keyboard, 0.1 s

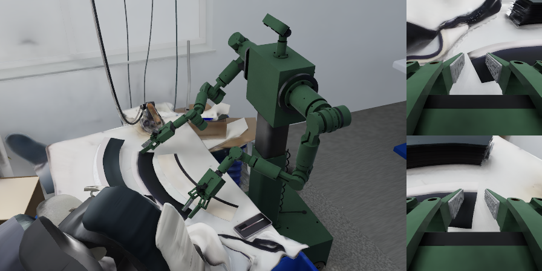R -327 1288 1757, -77 64 -2, -2 0 100, 43. L -69 1287 1273, -63 65 -44, -57 0 82, 44. Camera 1316, 0 56 83, 100 0 0

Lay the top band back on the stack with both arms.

R> f3 s1 z2 L> f4
